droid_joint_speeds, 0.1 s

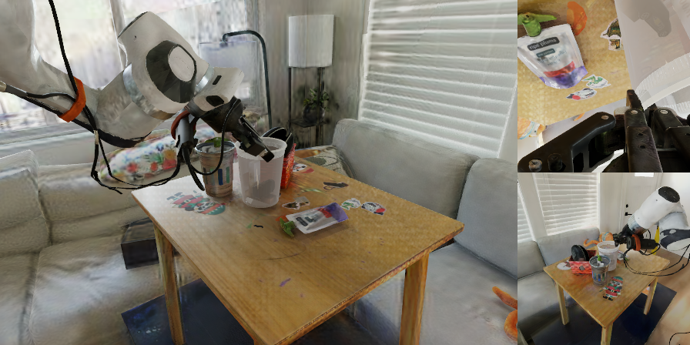R joints -5 -9 11 -130 -39 154 74, 629 37 140, 62 -23 -75, 53 83 19, 6. Camera 136 -454 391, 64 67 -39, 71 -70 -3

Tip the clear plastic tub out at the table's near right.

[0.21, -0.11, -0.32, 0.28, 1.07, -0.73, -0.86, 1.00]
